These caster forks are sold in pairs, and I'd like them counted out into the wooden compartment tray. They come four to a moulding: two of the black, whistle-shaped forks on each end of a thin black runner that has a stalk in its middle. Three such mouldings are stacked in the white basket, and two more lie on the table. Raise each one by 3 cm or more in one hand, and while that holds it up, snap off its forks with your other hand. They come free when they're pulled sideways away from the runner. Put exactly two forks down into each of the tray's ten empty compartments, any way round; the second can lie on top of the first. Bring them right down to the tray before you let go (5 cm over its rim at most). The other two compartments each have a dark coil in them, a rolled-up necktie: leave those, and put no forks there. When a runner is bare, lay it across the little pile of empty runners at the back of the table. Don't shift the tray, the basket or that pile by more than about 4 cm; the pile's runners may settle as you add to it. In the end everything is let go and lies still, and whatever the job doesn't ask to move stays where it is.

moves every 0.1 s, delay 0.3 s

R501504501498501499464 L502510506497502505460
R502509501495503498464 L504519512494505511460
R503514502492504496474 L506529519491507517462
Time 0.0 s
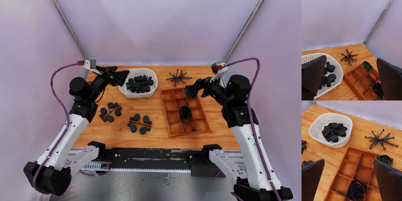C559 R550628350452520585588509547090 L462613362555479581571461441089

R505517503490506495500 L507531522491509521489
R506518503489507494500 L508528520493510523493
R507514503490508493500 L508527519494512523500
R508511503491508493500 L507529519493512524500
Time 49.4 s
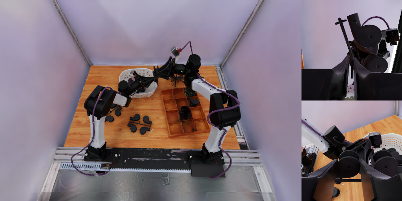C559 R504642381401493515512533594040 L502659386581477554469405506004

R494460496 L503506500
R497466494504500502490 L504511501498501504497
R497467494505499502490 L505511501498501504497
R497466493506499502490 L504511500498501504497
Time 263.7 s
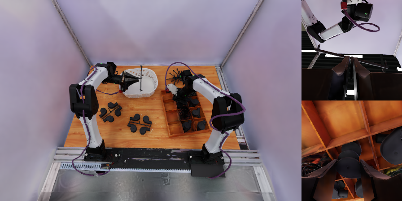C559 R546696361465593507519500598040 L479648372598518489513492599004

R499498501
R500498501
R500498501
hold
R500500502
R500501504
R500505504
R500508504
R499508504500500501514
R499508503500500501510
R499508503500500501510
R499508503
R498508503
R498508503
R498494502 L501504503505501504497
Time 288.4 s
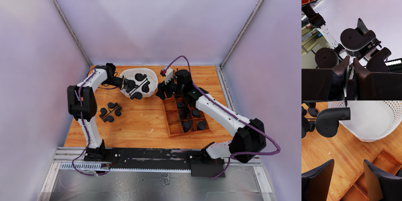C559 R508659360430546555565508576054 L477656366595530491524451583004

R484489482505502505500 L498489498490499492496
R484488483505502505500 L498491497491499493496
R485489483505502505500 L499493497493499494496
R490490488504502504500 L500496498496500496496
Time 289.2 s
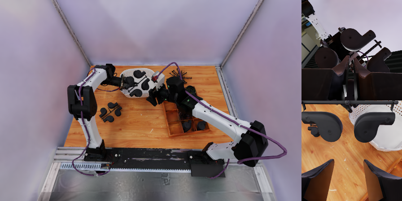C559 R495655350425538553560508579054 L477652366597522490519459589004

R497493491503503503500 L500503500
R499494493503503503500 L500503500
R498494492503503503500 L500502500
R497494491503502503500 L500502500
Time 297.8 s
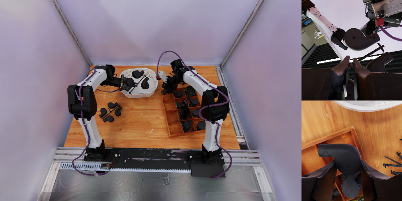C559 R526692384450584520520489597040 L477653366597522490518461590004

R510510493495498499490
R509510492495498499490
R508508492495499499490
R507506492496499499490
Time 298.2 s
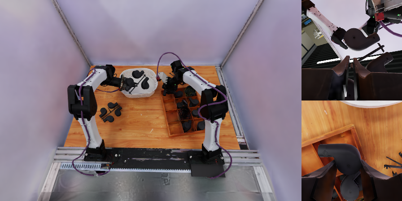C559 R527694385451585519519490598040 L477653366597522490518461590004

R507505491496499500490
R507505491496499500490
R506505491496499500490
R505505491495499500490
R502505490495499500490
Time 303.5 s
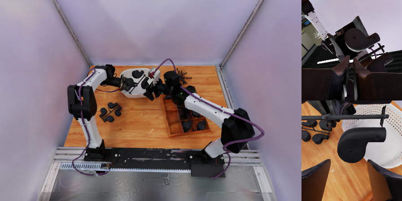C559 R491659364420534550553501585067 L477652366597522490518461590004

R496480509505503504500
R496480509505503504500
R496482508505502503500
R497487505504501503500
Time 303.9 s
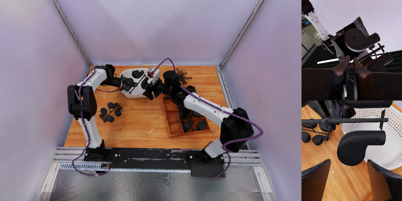C559 R490658364420534550554501584067 L477652366597522490518461590004

R499494502
hold
R500502499
R501503499
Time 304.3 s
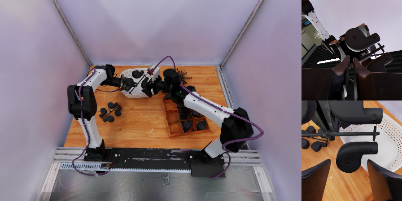C559 R489653366420529553555498583067 L477652366597522490518461590004

R501504499
R501503499
R501503499
R500503499
R501503499
R501503499
R500503499
R500503499
R501503499
R500503499
R501503499
R501503499
R501503499
R501502500
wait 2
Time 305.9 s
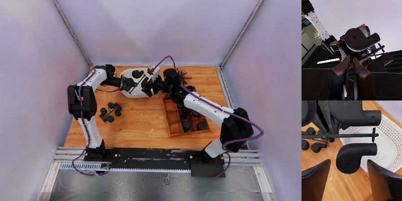C559 R489653367420528554555498583067 L477652366597522490518461590004

hold
R500500500500500499460
R500500500500500499460
R500500500500500499460
R500500500500500500461
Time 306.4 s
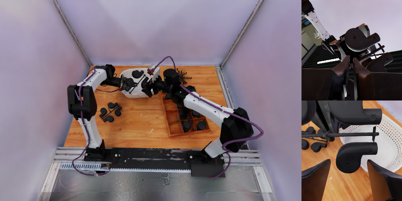C559 R489653366420528554555498583062 L477652366597522490518461590004

R500500500499500500461
R500500500499500500461
hold
hold
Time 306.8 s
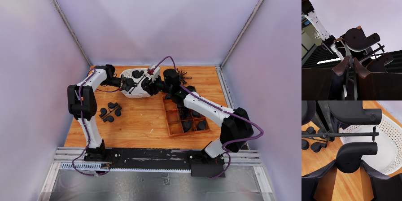C559 R489653366420528554555498583040 L477652366597522490518461590004

R510511498
R521521496
R521522495
R528528492 L500497501
R534532493 L498493503501499497497
R541539496494504494490 L496493504501499497497
R546544501488509490490 L494493505501498497496
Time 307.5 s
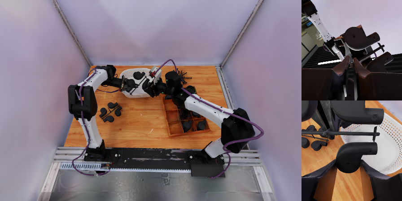C559 R490656365419526552554498584040 L478654365596524488521462590004

R542536509485513486490 L494494505501498497496
R530519510486512486490 L499497503
R525514512485513485490 L502499500
R526511518484515485490 L503500500
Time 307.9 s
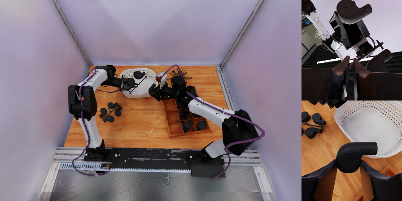C559 R501668364422534553557502582040 L477653366597522489519461590004

R528516518482516484490 L503500499
R530522515480516483490 L502501499
R531523513479517483490 L502502499
R531521511479517483490 L501502500
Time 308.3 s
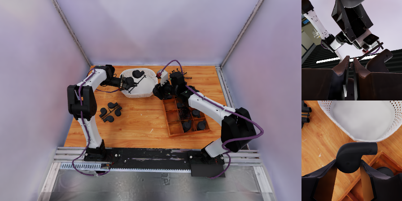C559 R507672368434551555566505575040 L476652366597520490517461590004

R531521510479517483490 L501502500
R531521510479517483490 L501502500
R532525509479517483490 L501502500
R533527507480517483490 L501502499
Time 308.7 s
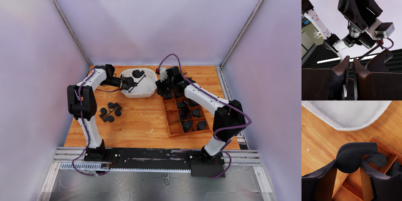C559 R513678373451571551576507564040 L476652366597520490518460590004

R527521502485514486490 L501502500
R522519499489510490490 L500502500
R516516498493508493490 L500502500
R512513502496506495490 L500502500
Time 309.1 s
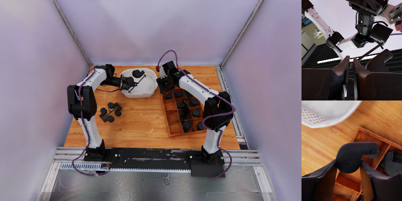C559 R519685377469586541585506552040 L476652366597520490518460590004

R511512505497506496490 L500502500
R510510506498505497490 L500502500
R509507506499505498490 L500502500
R508505506500504498490 L500502500
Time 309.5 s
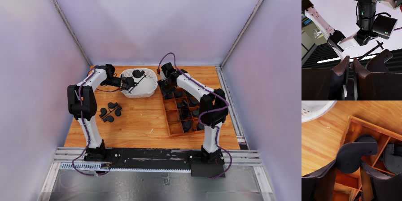C559 R522691376478591535588504547040 L477652366597520490518460590004

R507505506500504498490 L500502500
R507507506500504498490 L500502500
R507507507500504498490 L500502500
R506504507501503499490 L500502500
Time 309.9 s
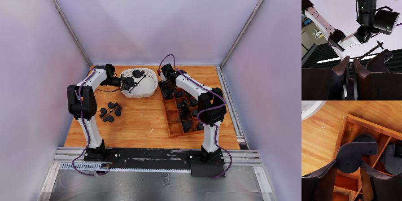C559 R524695376480592533589503545040 L477652366597520490518460590004

R506500507501503499490
R505498507502503499490
R505498507502503499490
R505498507502503499490
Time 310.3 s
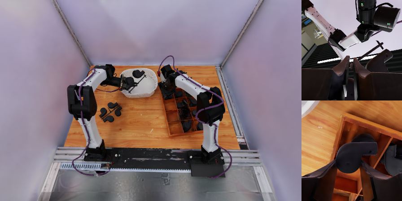C559 R524697376482593531590503544040 L477652366597521490518460590004

R504498506
R502498505
R500498504
R499498502
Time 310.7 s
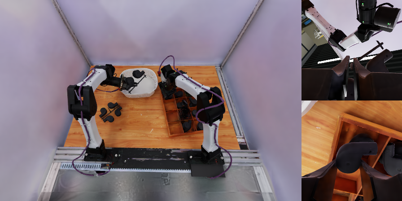C559 R525697376483593532590502543040 L477652366597521490518460590004

R499499501
hold
hold
R501501502
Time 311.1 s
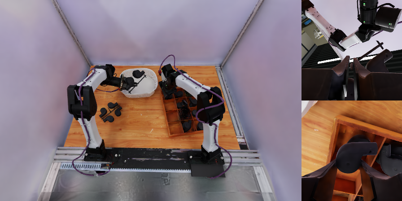C559 R526697377484593533591501541040 L477652366597521490518460590004

R502503503
R503508503
R502512502
R501511501500499500514
R501509498499499500510
R502509496498499500510
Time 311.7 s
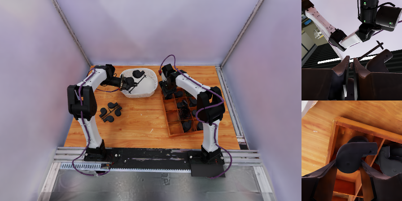C559 R526697378484593534591501541040 L477652366597521490518460590004

R503509494497499499500
R503509493497498499500
R503509493497498499500
R502492493497499499500
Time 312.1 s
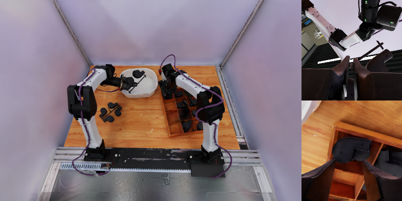C559 R525697380483592536591501541050 L477652366597521490518460590004

R501474494498498500500
R491451492502496503500
R482433490507494506500
R472423484511491509500
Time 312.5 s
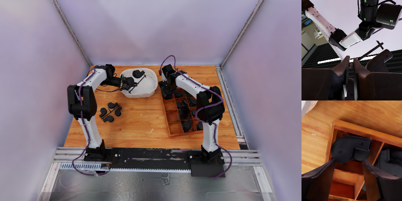C559 R526698379484592534591501541050 L477652366597521490518460590004

R477432484510492508500
R468425482513490511500
R464424481515489513500
R460421478516488514500
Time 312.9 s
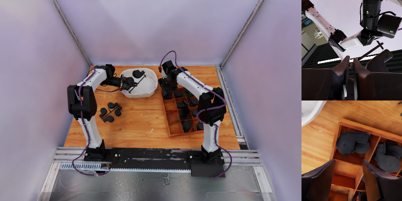C559 R524688378481591537591501542050 L477652366597521490518460590004

R467434482514490512500
R464430482516490513500
R462428483517490515500
R455420481520488517500
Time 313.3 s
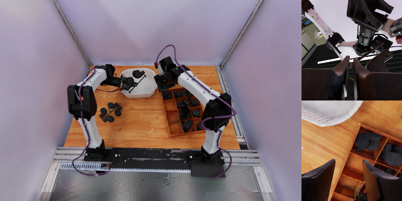C559 R515673374470585544586504550050 L477652366597521490518460590004

R463428486518490516500
R461422485520489517500
R461419485520489518500
R468432487517491515500
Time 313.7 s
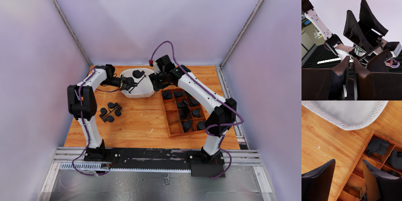C559 R506661370460577549581505558050 L477652366597521490518460590004

R463426484519490517500
R459422481520489518500
R467430485518491516500
R462422483520490518500
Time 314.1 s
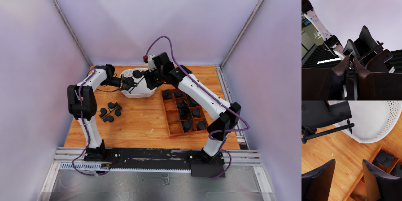C559 R496649367448566554576505565050 L477652366597521490518460590004

R458425484521489519500
R466434487519491517500
R457433486521489518500
R466449492517492514500
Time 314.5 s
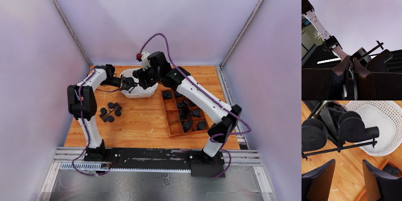C559 R485639364438555556569505572050 L477652366597521490518460590004

R472458496514493512500
R478470498511495510500
R482480501508496507500
R483485500507496506500
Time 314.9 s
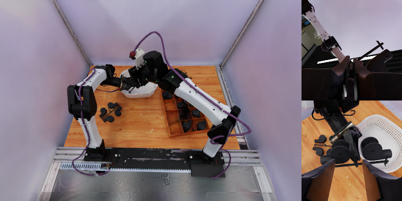C559 R475629361429541557563503577050 L477652366597521490518460590004

R483490499506496505500
R484491498506496504500
R484493497505496504500
R486494496504497503500
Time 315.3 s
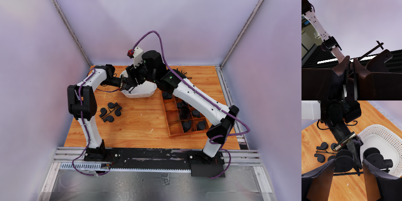C559 R472627363426535558563502578050 L477652366597521490518460590004

R488495495504497503500
R490493495504497502500
R491492494503497503500
R492490494504497503500
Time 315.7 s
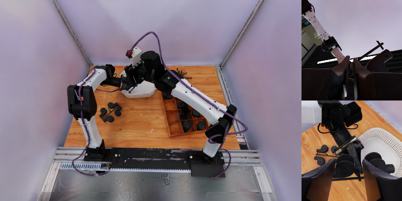C559 R470627364425533558562502578050 L477652366597521490518460590004

R492490494504497503500
R493491495503497502500
R496493496502498501500
R499494498
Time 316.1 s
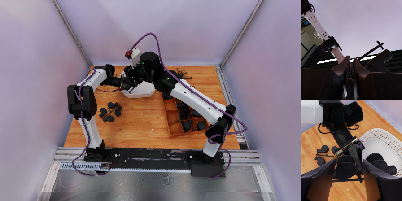C559 R469627364425532558561502579050 L477652366597521490518460590004

R501495500
R501495500
R501495500
R501495500
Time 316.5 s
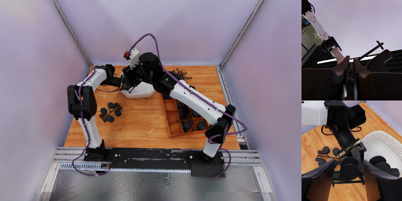C559 R468627363424531557560501580050 L477652366597521490518460590004

R501495500
R501495500
R501495500
R501496500
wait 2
R501502500
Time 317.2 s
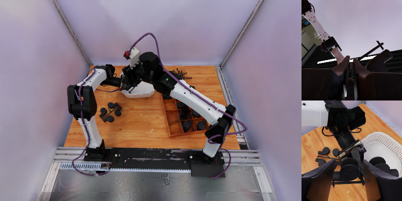C559 R467626363423529557560500580050 L477652366597521490518460590004

hold
R501502499
R501502499
R501502499
R501502500
hold
R501509499499499500500
R501514499
R501519499
R501515498499498502500
R501505498501498504500
R501497498502499506500
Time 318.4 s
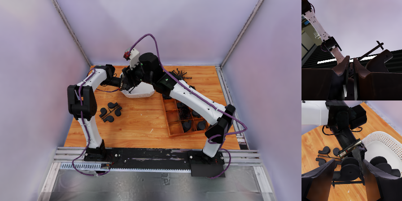C559 R467629362423531556559501581050 L477652366597521490518460590004

R502493499503499506500
R503495499502499506500
R503497499502499505500
R503497499501499504500
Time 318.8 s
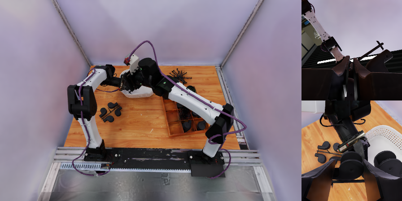C559 R467635362423533554558501582050 L477652366597521490518460590004

R503496499501500503500
R503497499
R503497499
R503497499
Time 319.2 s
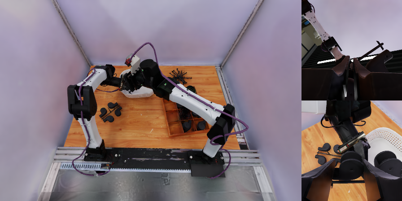C559 R467635362422531554557502582050 L477652366597521490518460590004

R503497499
R503496499
R503497500
R502497500
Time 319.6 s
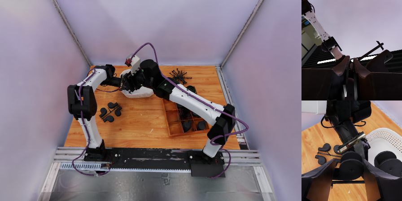C559 R467635362421530554557502582050 L477652366597521490518460590004

R501497500
R501498501
hold
hold
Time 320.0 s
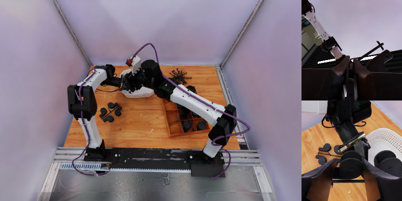C559 R467635361421529554557502582050 L477652366597521490518460590004

R501499502
R502499503
R502499503500500500460
R501499502500500500460
R500499501500500500460
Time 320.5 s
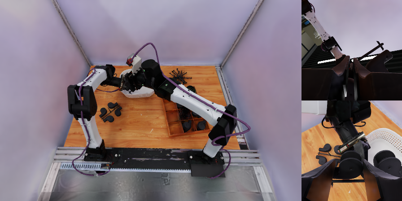C559 R468635362421529554557503582050 L477652366597521490518460590004

R499499500500500500460
R499499501500500500460
hold
hold
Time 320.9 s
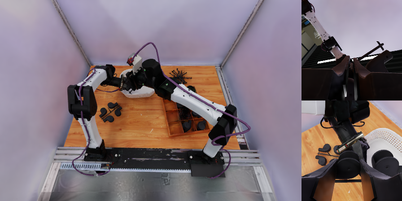C559 R468635362421529554557503582040 L477652366597521490518460590004

R491489500
R482479500
R470464500
R460454501 L499503500
R463459498503499504490 L499506500502500504496
R470466494504498507490 L500509499503501506496
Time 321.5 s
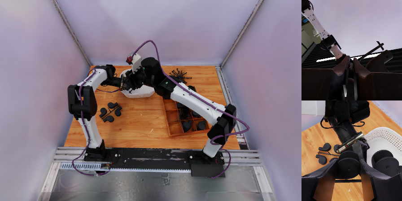C559 R468633363422532554558503582040 L477651366598518489517461591004

R478473487504496508490 L503511498503502507496
R486491491502497504490 L502505498503501503496
R492499497 L502502500
R493499498
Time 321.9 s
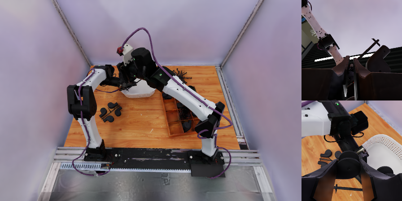C559 R460624364423531555559502581040 L476651366598519490516462591004

R495500500
R495501499
R496502499
R496503499 L500498500
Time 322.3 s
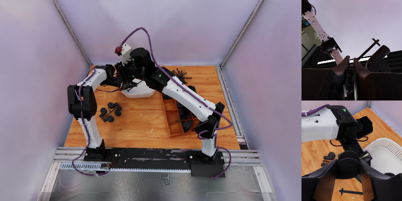C559 R459622363422529555558503581040 L477653366597522490518460590004

R497503499 L500498499
R498504500 L500498499
R498504501 L500498499
R499504501 L500498499
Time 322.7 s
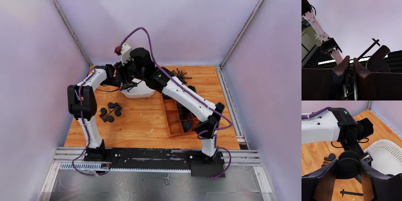C559 R458621363421528555558503582040 L477653366597522490518459589004

R499504501 L500498499
R499503501 L500497499
R500502501 L500497499
L500497500
L500497500
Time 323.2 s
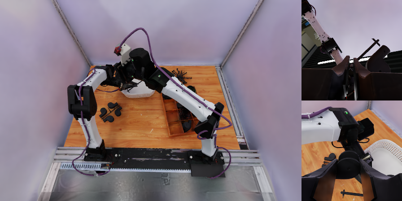C559 R458622363421528554557503582040 L477653366597522490518460590004

L500497500
L500497500
L500497500
L500497500
L500497500
L500498500
L500498500
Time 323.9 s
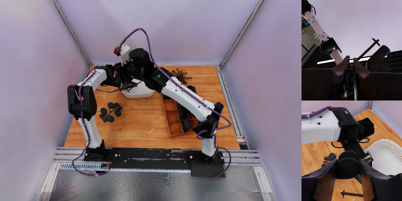C559 R458622363421529554557503582040 L477653366597522490518460590004

hold
R512490492
R524480485
R537486483497503497490
R550491482495505496490
R556499483493506495490
